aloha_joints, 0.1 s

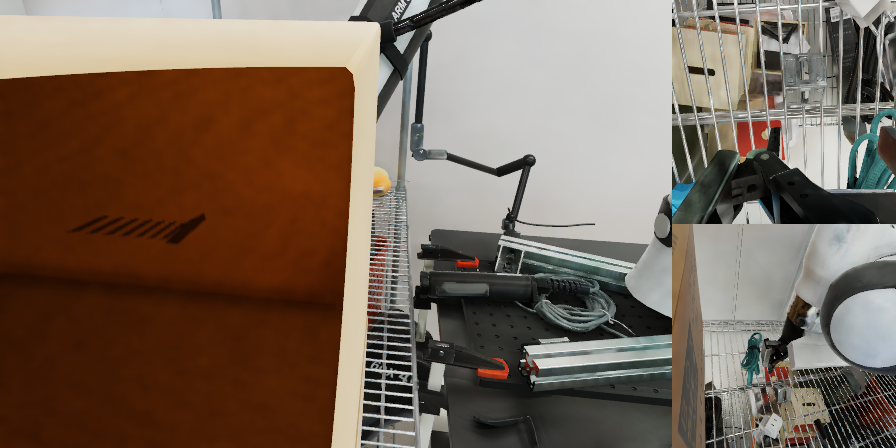R joints -2 44 23 -101 -25 139 37, 611 220 93, -4 -1 -100, -1 100 -1, 73. Camera 402 604 482, 16 -88 -45, -98 -17 0
[-0.030, 0.769, 0.407, -1.764, -0.443, 2.431, 0.638, 0.82]

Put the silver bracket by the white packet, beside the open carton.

[-0.051, 0.712, 0.405, -1.870, -0.472, 2.511, 0.633, 0.82]
